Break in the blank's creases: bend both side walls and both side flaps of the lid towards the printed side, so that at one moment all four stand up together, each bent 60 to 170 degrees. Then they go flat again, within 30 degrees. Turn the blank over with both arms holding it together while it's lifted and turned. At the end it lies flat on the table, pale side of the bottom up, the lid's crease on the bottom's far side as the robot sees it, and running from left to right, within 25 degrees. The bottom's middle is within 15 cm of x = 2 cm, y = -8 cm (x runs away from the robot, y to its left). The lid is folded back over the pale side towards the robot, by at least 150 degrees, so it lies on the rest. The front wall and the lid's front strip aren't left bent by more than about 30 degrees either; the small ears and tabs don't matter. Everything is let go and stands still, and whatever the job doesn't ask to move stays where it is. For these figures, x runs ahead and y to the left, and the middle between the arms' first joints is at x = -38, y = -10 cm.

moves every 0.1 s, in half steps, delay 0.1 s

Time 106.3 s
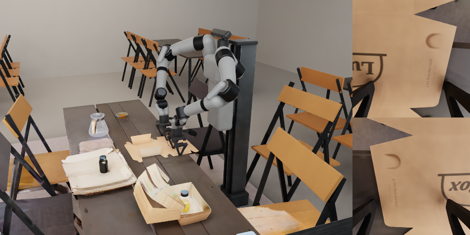C520 R481705721503600494538493408085e484589782 L499706676498600503540504408086e556606627

R487506506 L500502506
R487506506 L500502506
R487506506 L500502506
R487506506 L500502504
R487506506 L500502504
R487506506 L500502504
R487506506 L500502504
R487506506 L500502504
R487506506 L500502504
R487506506 L500502504
R487506506 L500502504
R487506506 L500504504
R487506506 L500506504
R487506506 L500506504
R487506506 L500506504
R487506506 L500506504
R487506506 L500506504
R487506506 L500506504
R487506506 L500506504
R487506506 L500506504
R487506506 L500506504
R487506506 L500506504
R487506506 L500506504
R487506506 L500506504
R487506506 L500506504
R487506506 L500506504
R490502498503500503500 L502502501503504499500
R494498493503498503500 L503496499501506498500
R494500493
R493500497
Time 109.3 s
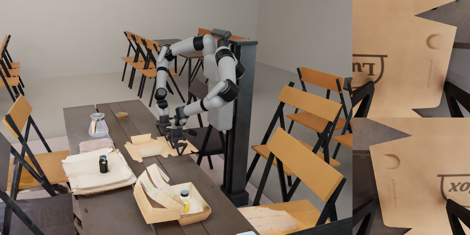C520 R481706721503600495539494408085e484589781 L499706676499600504539504408087e556606627

R491500501501500503474 L501500498500502500475
R491502501501500503474 L501500498500502500475
R491502501501500503483 L500500500502502501487
R498502493 L497500507
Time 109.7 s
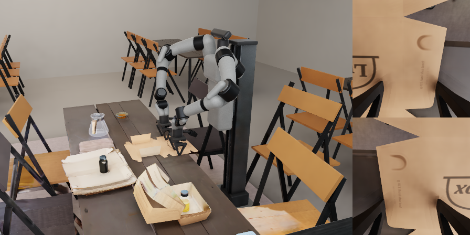C520 R480706723502600497539497408061e484589781 L499706674499600502538502408063e556605627

R502496488512500507500 L496496511487502495500
R503492486529500513500 L496490516472500489500
R503490482536498518500 L495488519463500486500
R503488480534498517500 L494488521465500485500
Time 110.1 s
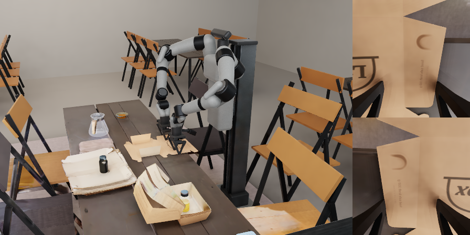C520 R480705723496599512539512409061e484589778 L499705674504599488538487408062e553606628

R495486502503498503500 L503484503499502497500
R487484523472498489500 L512482479530502511500
R474488541464502487500 L516490457537498516500
R470496540468504488500 L505496453532494516500
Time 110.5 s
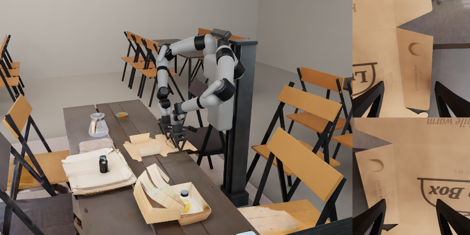C520 R482702721498600506541507409061e484588778 L501703675504600493536492407062e553605628

R485502518466502487500 L503500482535498515500
R491504507464502487500e513516545 L504506495536500513500
R497506503465500485500e510524542 L503506499536498513500
R495502502465502485500 L500502500536498513500
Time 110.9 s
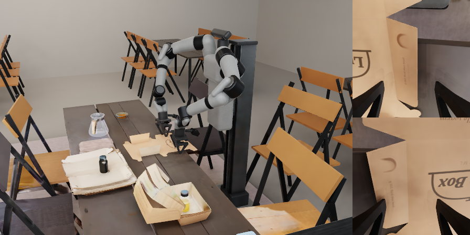C520 R480702723509598481540479411061e487588788 L500702673492598519536521409062e561601625

R499496497465502485500 L499496508536500513500
R501492492467502485500 L496492511536500513500
R503488486480500490500 L494488515522498508500
R504486484493500497500 L494486517509498504500
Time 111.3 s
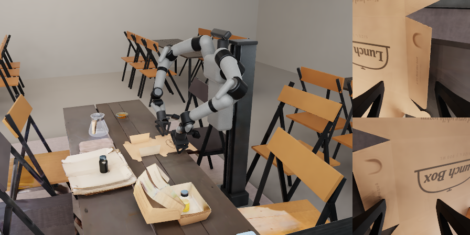C520 R481701721519589458535454419061e488591792 L499701676483589542533546417062e565602624

R503488482507500505500 L490488522494500498500
R503490482516500508500 L489492519485498494500
R495494485517500511500 L485492516482500496500
R493494485514500509500 L492492516487500495500
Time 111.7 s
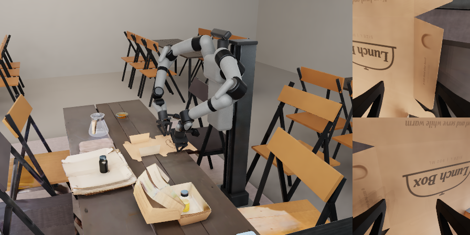C520 R483700718518591462535458416061e487591791 L498700678485591538534541415062e564602624

R493496491510500508500 L494496511491500496500
R492498493514500509500 L493498508487500495500
R491502495519502511500 L495500509481498493500
R496502492521500512500 L493498514479500494500
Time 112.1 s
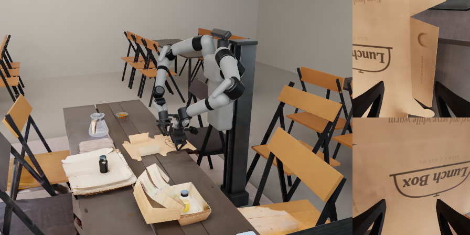C520 R483700716514595471537468413061e486590789 L498700680489595529536531412062e561603625

R498500493518500509500 L493498514483500494500
R495498496511500506500 L493498508493500497500
R489498500 L497498503
R489498502
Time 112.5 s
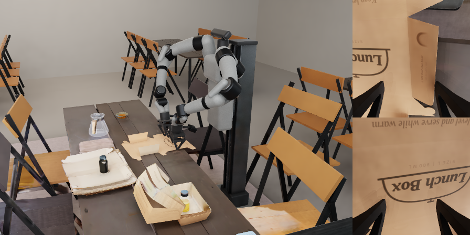C520 R484700714510597479538477411061e485589785 L497700682493598520536522409062e558603626

R490500503
R490500503e502504507
R490500503
R495498502
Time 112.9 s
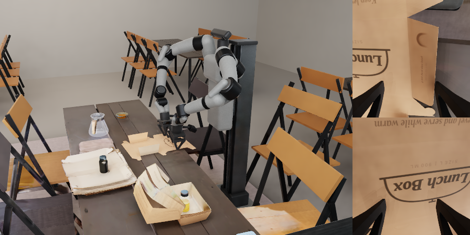C520 R484700714510598481539478410061e485589785 L497700682493598520536522409062e558603626

R496500505
R495500502
hold
hold
